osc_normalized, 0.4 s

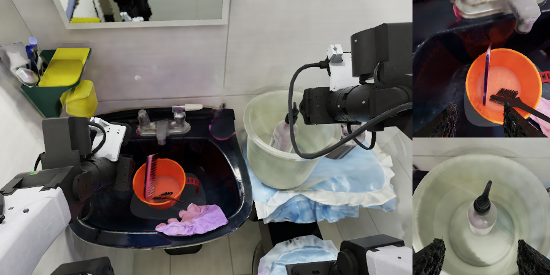R 302 -215 296, 68 0 -73, -1 -100 0, 59. L 259 211 184, 63 -18 -75, -26 -97 1, 39. Camera -52 52 667, 61 -6 -79, -8 -100 1

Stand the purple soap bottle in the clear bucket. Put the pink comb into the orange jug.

done
